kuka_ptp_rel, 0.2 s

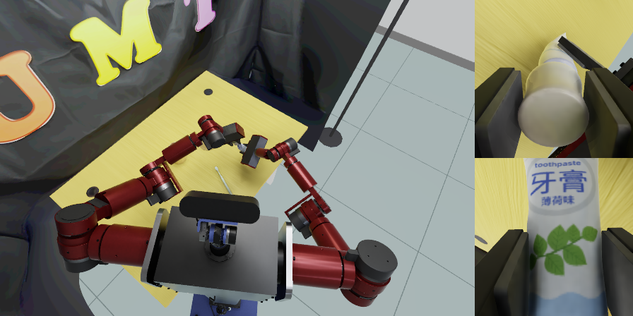R joints 155 -109 48 35 -149 53 140, 575 -31 119, 53 43 -73, -84 30 -44, 32. L joints -143 -116 137 -56 -22 79 -69, 556 18 206, 32 -38 -87, 15 -89 44, 29. Camera -141 -43 1209, 52 3 -85, 10 -99 2

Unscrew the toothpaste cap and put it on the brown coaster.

R: GRIP(26.4)
L: PTP_REL {A1 1.00, A2 1.93, A3 2.60, A4 4.98, A5 1.73, A6 -5.56, A7 1.87}
L: GRIP(24.0)
